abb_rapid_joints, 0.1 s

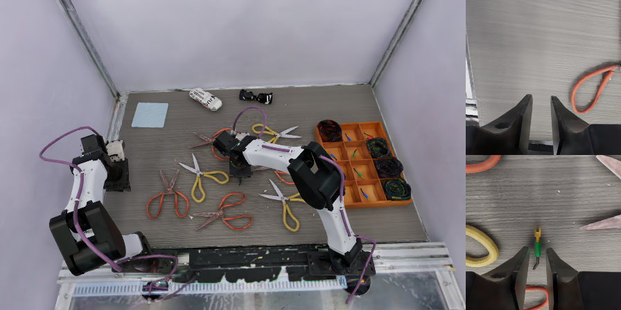R joints 48 121 87 -40 17 46, 305 4 21, 37 0 -93, 1 -100 0, 16. L joints 24 74 48 -45 5 13, 224 392 92, 33 4 -94, 16 -99 2, 22. Camera -169 -4 955, 51 3 -86, 2 -100 -3
T_ROB_R: MoveAbsJ [48.0,121.5,86.6,-40.1,16.6,45.5], vmax, fine, tool0;
T_ROB_R: g_MoveTo 16.4;
T_ROB_L: MoveAbsJ [23.5,73.7,48.3,-45.4,5.5,13.1], vmax, fine, tool0;
T_ROB_L: g_MoveTo 21.9;

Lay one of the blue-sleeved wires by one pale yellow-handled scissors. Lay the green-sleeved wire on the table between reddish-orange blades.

T_ROB_R: MoveAbsJ [48.0,118.3,87.6,-42.1,16.7,44.4], vmax, fine, tool0;
T_ROB_R: g_MoveTo 21.1;
T_ROB_L: MoveAbsJ [4.0,77.2,49.5,-46.6,1.9,0.1], vmax, fine, tool0;
T_ROB_L: g_MoveTo 22.7;
